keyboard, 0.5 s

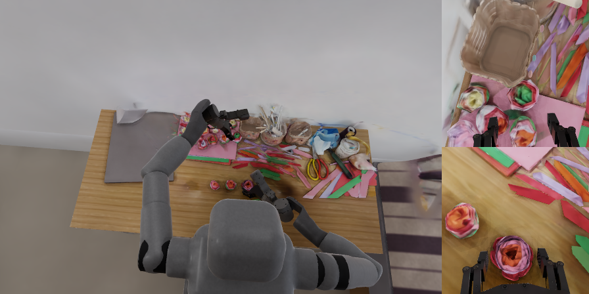R 147 1287 314, -43 71 56, 80 0 61, 61. L 63 1230 563, 42 90 11, 24 0 -97, 61. Camera 1328, 1 93 37, 100 -1 0

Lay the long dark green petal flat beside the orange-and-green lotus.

R> d19 r31 s20 k2 q14 l5 x39
